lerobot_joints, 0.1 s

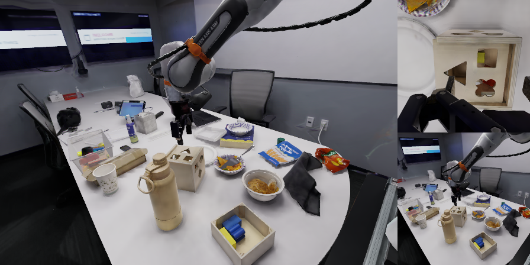R joints -11 35 23 -101 -22 134 -6, 653 112 217, 2 -3 -100, -49 87 -4, 84. Camera 108 470 543, 71 -56 -42, -65 -76 -9
{"j1.pos": -10.5, "j2.pos": 35.2, "j3.pos": 23.1, "j4.pos": -101.5, "j5.pos": -21.7, "j6.pos": 134.3, "j7.pos": -6.1, "grip.pos": 95}

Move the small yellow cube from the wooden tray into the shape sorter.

{"j1.pos": -12.3, "j2.pos": 32.2, "j3.pos": 25.3, "j4.pos": -101.7, "j5.pos": -18.4, "j6.pos": 129.8, "j7.pos": -8.9, "grip.pos": 100}
